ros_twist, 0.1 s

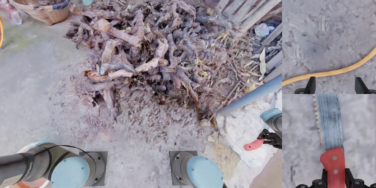R 139 -771 41, 5 -5 -100, -74 -67 0, 29. L -465 570 312, 0 0 -100, 97 24 0, 64. Camera 75 -6 803, 45 -1 -89, -1 -100 1

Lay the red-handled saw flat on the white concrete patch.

right_twist: {linear: {x: -0.001, y: -0.001, z: -0.010}, angular: {x: 0.00, y: 0.00, z: 0.00}}
right_gripper: {position: 0.000}
left_twist: {linear: {x: 0.000, y: 0.000, z: 0.000}, angular: {x: 0.00, y: 0.00, z: 0.00}}
left_gripper: {position: 0.064}
